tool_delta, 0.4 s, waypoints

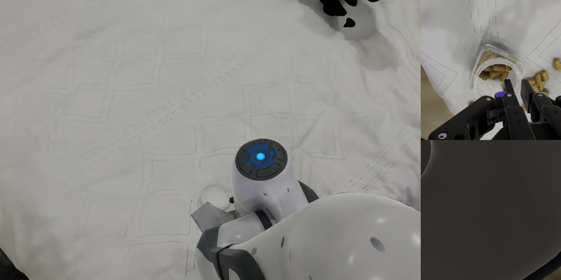R 102 877 438, 11 99 14, -53 -6 85, 15. Camera 1011, 0 79 61, 100 0 0

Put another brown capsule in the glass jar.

R476596511503515461501
